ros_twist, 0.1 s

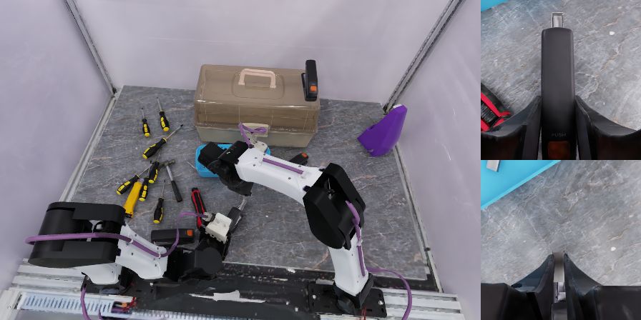R 285 -17 86, 48 -27 -83, -41 -91 6, 11. L 158 33 48, 86 -40 -32, -43 -90 -1, 29. Camera -127 -19 854, 55 3 -83, 7 -100 1

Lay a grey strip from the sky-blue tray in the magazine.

right_twist: {linear: {x: -0.024, y: -0.008, z: -0.019}, angular: {x: 0.01, y: -0.01, z: -0.05}}
right_gripper: {position: 0.000}
left_twist: {linear: {x: 0.000, y: 0.000, z: 0.000}, angular: {x: 0.00, y: 0.00, z: 0.00}}
left_gripper: {position: 0.000}
